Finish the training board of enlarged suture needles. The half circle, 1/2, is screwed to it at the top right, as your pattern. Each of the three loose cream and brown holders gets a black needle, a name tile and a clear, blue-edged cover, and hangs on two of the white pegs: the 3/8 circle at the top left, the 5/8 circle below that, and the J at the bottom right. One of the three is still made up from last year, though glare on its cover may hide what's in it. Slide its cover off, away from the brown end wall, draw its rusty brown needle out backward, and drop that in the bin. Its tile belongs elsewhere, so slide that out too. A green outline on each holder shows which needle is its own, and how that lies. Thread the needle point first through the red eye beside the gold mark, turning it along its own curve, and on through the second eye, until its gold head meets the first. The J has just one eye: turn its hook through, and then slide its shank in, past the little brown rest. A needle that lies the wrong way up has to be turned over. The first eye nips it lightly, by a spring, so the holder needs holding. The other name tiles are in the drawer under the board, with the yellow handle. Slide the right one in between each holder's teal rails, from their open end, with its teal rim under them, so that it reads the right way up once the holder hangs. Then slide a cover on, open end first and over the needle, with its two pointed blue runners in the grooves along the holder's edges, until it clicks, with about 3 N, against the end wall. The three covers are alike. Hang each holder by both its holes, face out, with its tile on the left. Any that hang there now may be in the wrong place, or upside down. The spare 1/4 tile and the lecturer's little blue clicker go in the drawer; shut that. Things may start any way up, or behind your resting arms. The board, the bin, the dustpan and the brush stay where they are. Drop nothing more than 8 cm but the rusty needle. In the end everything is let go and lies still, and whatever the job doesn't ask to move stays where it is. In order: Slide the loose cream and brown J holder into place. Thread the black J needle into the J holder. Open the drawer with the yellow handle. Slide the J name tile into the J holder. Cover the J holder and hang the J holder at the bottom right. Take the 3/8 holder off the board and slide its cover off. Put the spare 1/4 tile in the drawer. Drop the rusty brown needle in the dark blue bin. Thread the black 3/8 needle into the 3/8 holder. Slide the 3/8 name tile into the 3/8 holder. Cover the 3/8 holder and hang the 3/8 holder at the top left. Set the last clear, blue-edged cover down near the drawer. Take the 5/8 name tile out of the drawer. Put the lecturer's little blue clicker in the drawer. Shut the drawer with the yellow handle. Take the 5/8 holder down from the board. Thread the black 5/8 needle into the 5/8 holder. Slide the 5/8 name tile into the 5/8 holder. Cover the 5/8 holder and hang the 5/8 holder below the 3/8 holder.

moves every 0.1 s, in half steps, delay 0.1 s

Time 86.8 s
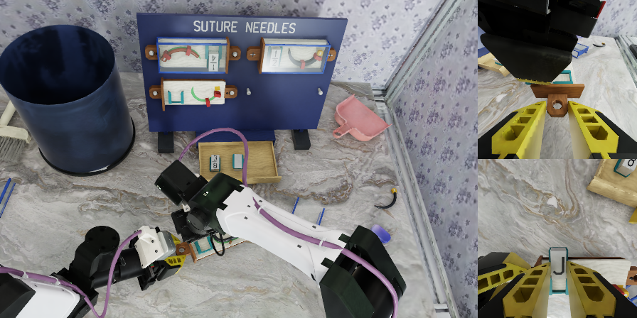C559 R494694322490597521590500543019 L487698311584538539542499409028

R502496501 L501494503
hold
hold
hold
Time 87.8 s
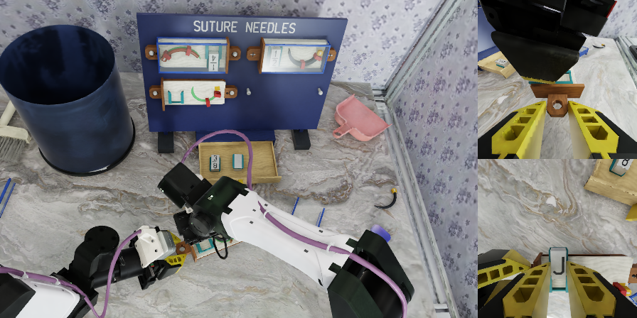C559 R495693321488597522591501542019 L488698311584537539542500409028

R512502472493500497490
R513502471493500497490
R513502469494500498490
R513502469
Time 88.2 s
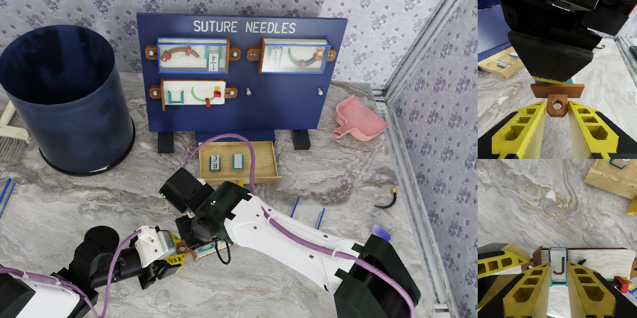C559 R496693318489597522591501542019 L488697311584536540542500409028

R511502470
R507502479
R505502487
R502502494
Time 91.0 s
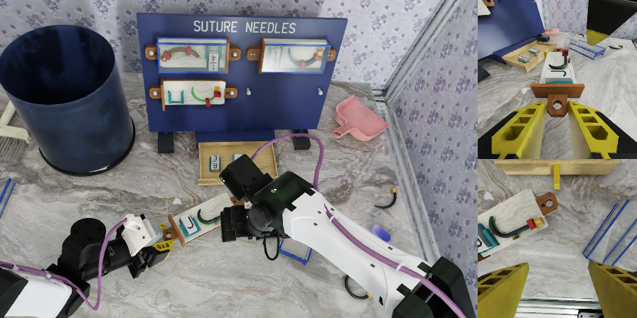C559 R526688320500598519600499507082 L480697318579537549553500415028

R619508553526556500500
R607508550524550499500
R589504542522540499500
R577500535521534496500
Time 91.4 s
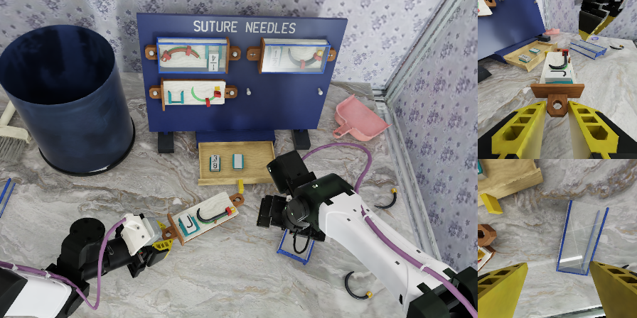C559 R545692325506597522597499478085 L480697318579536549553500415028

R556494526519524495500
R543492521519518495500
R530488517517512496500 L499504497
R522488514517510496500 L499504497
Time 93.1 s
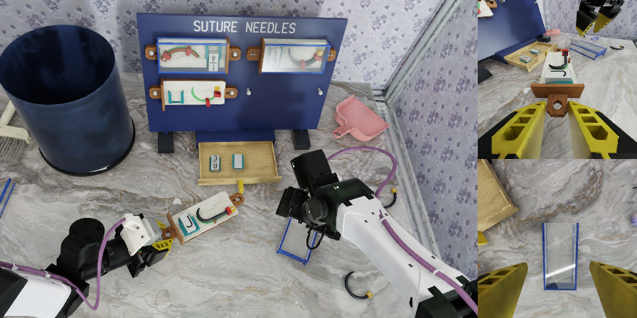C559 R555693330512595529593500463085 L479697319579536550553501415028

R499558497502502501500
R496562500
R494556504502502501500
R496552505
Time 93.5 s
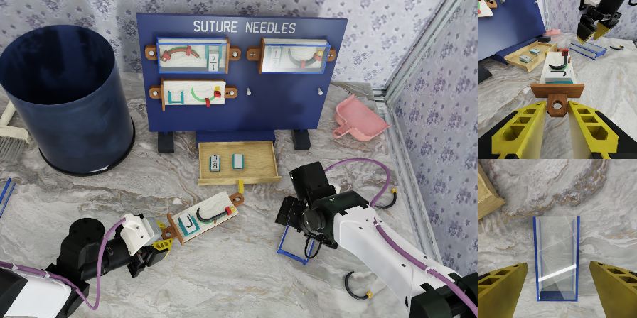C559 R556701327512595530592500462085 L479697319579536550553501415028

R495536507
R496522505
R496514505
R497514503
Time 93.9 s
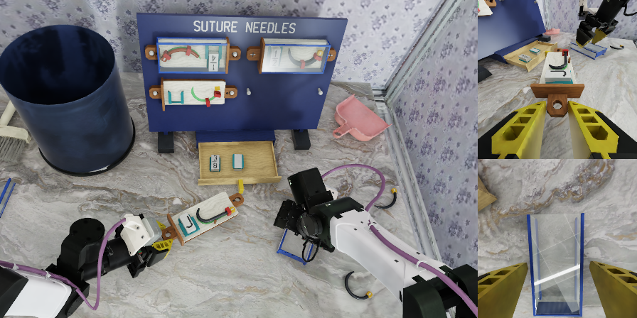C559 R556704328511594531592502461085 L479698318579536550553500415028

R498514499
R498514499494500499500
R499512497494500499500
R498508499
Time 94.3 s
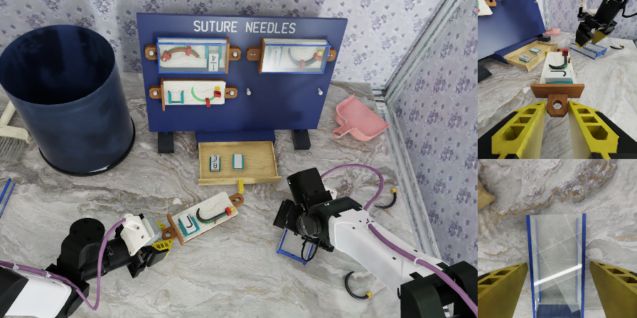C559 R556705328512595530592501461085 L479698318579536550553500415028

hold
R497498501
R497496503
R497498501
R497498503
R497496501
R497496503
R497496501
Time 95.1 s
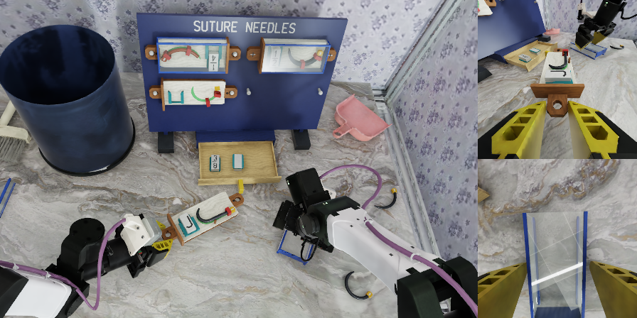C559 R556706328512595529592500461085 L479698318579536550553500415028

hold
hold
hold
R499500497500500500473
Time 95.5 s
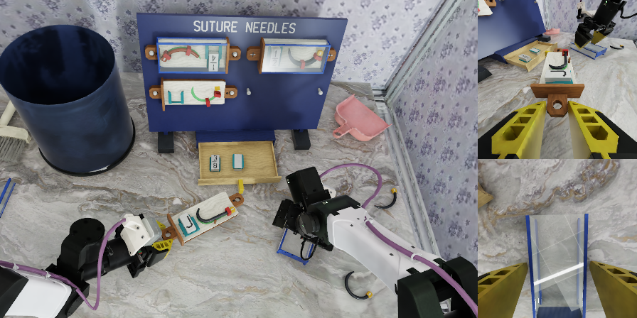C559 R556706329512595529592500461085 L479698318579536550553500415028

R498500499500500500473
R498500499500500500485
R501500498500500500488
R501500498500500500488
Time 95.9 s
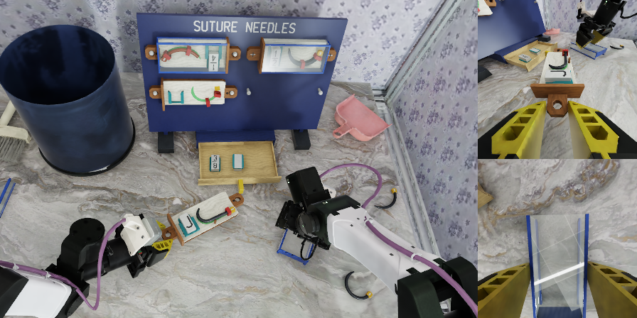C559 R556706329512595529592501461070 L479698318579536550553500415028

R500500500500500500488
R500500500
R500500500
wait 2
R501482492496500498490 L512498488500506500490
R504464486494500498490 L525498476500510500490
R504426486494500499490 L538498466500516500490
R500394489497502503490 L547498457500520500490
R496384494493482501490 L537498464500516500490
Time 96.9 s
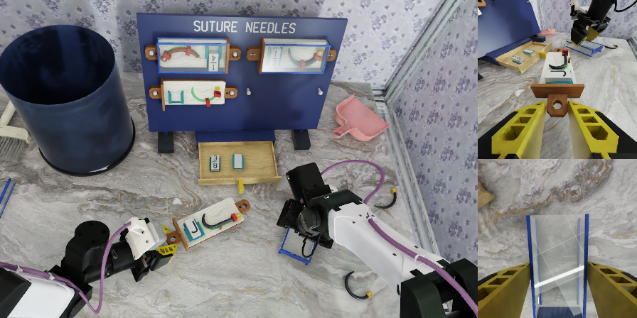C559 R556701328513596526592498461070 L483698315581536545549500413028

R494396493487462499490 L527498472500512500490
R493426486476436494490 L514498487500506500490
R496446483471418492490 L508500492
R495462485469404491490 L504500495
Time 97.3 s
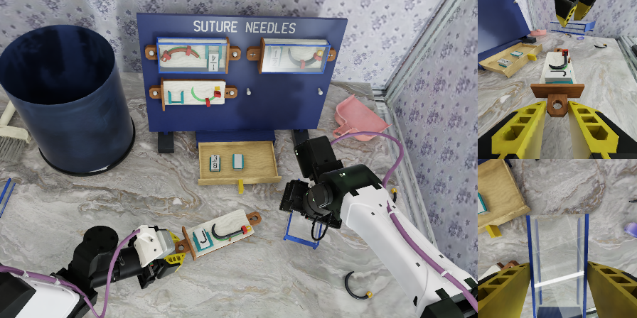C559 R553684331507596527597499477070 L487698312584536541543500410028

R492476488469396491490 L503498497
R488484488472392495490 L503498497
R485484489475390498490 L503498497
R486486492478390501490 L503500497
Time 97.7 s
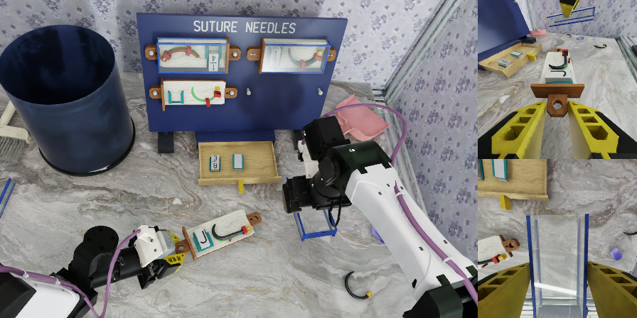C559 R552678333502598517597495522070 L487698311584536540543500410028

R485490494481388505490
R485498494483388508490
R483502493484388513490
R481506494489388517490
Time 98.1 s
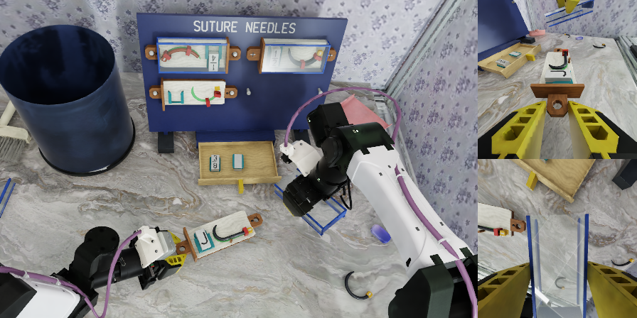C559 R551677334494599509575498567070 L488698311584536540543500410028

R477508497491388520490
R477514497495388522490
R477518497498388525490
R477526497502390527490
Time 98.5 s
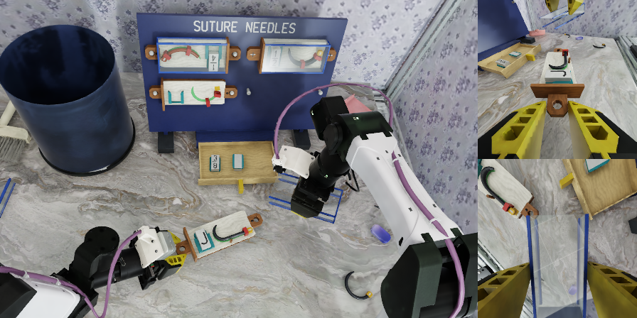C559 R549679337486599500532504595070 L488698311584536540543500410028

R479532498503392529490
R478536500505400528490
R480538502508410527490
R482544501508430523490
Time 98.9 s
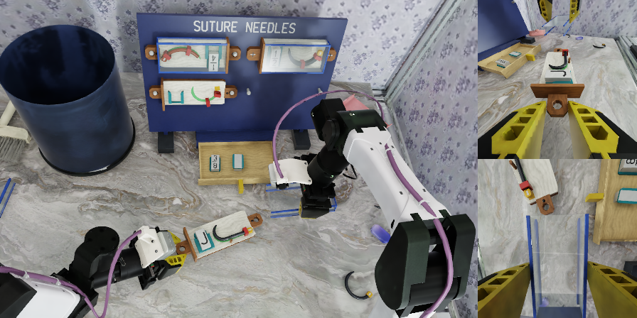C559 R548684337478597492484505599070 L488698311584536540543500410028

R485550500507448518490
R487552495503468514490
R490550487497480512490
R491534492495490511490
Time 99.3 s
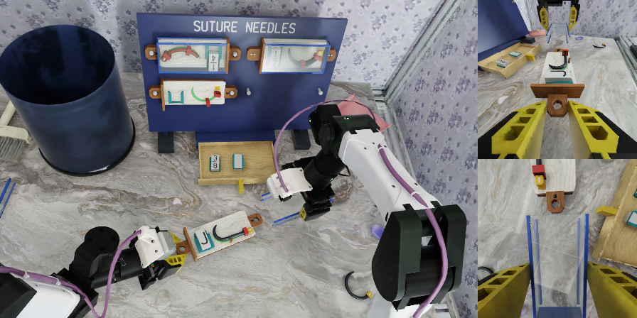C559 R547690338476596490462500592070 L488698311584536540543500410028

R491522492496494509490
R491516492496496509490
R492514488494496508490
R493514486494496508490
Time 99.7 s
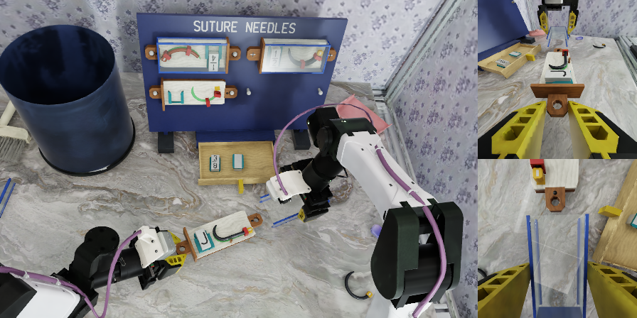C559 R547692339475596491460499591070 L488698311584536540543500410028

R493512486493496510490
R494510489494496508490
R496506494496498505490
R496504494
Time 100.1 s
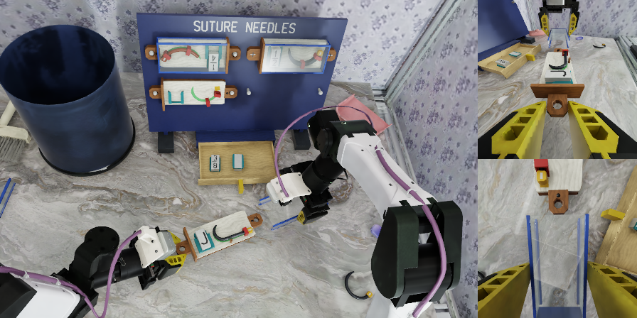C559 R547693337472595489458499591070 L488698311584536540543500410028

R498502495
hold
hold
hold
